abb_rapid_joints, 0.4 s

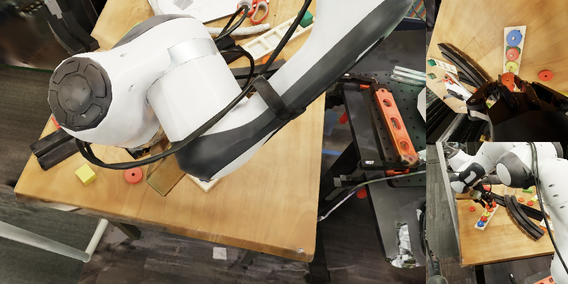R joints 21 35 -5 -97 -20 118 73, 610 101 73, -13 -39 -91, 68 63 -36, 37. Camera 525 410 634, 1 -45 -89, -100 -1 0
MoveAbsJ [21.1,35.5,-5.3,-96.9,-19.8,117.5,72.6], vmax, fine, tool0;
g_MoveTo 36.9;

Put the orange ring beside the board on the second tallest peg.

MoveAbsJ [21.7,37.6,-5.6,-94.8,-21.5,118.6,74.3], vmax, fine, tool0;
g_MoveTo 0.3;
